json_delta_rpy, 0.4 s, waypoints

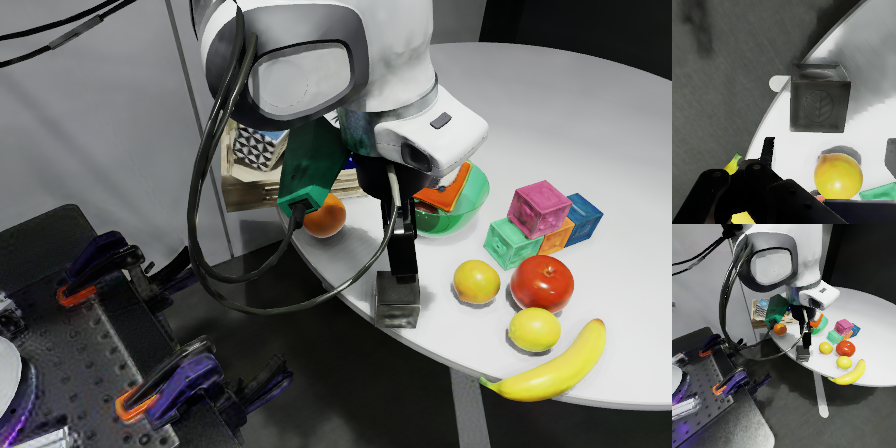R 453 -174 119, 12 -12 -99, 69 73 -1, 76. Camera 163 -394 519, 46 54 -70, 76 -65 -1

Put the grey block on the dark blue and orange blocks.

{"arm": {"position": {"x": -1.6, "y": 0.7, "z": -80.7}, "rotation": {"roll": 0.1, "pitch": -0.1, "yaw": -0.3}}}
